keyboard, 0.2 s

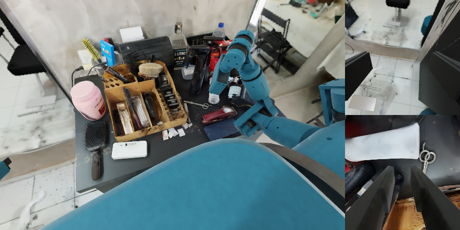R 196 552 559, -9 96 27, -28 24 -93, 20. L -636 607 199, -37 64 67, 87 -1 49, 72. Base. Head -30 54. Camera 650, 2 81 59, 100 -2 0

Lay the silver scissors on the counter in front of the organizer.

R> a21 f18 s28 k1 q2 l1 x1
